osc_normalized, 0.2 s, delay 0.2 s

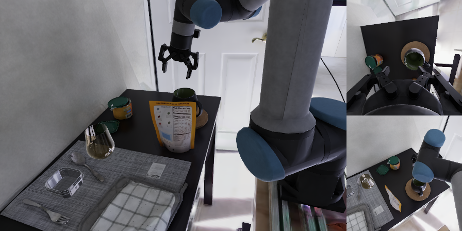R 447 -274 195, 20 1 -98, -98 0 -20, 85. Camera 173 506 536, 30 -79 -54, -94 -32 -6

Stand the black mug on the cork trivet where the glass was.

[0.000, 0.000, 0.000, 0.000, 0.000, 0.000, -1.00]
